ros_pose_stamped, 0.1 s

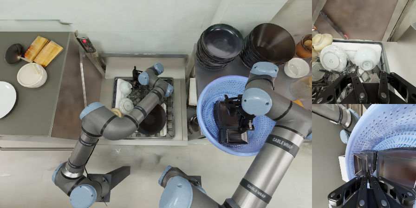R 330 -469 534, -53 -9 -84, 85 -3 -53, 5. L 724 118 124, -8 68 -73, 99 11 0, 60. Camera 229 -89 1268, 29 1 -96, 2 -100 -1
right_pose: {position: {x: 0.3301, y: -0.4688, z: 0.5338}, orientation: {x: -0.680, y: -0.677, z: 0.230, w: 0.162}}
right_gripper: {position: 0.0046}
left_pose: {position: {x: 0.7235, y: 0.1183, z: 0.1238}, orientation: {x: -0.620, y: -0.692, z: -0.245, w: 0.276}}
left_gripper: {position: 0.0598}

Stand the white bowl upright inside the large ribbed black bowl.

right_pose: {position: {x: 0.3291, y: -0.4674, z: 0.5145}, orientation: {x: -0.672, y: -0.684, z: 0.238, w: 0.153}}
right_gripper: {position: 0.0000}
left_pose: {position: {x: 0.7213, y: 0.1335, z: 0.1103}, orientation: {x: -0.611, y: -0.697, z: -0.246, w: 0.283}}
left_gripper: {position: 0.0600}
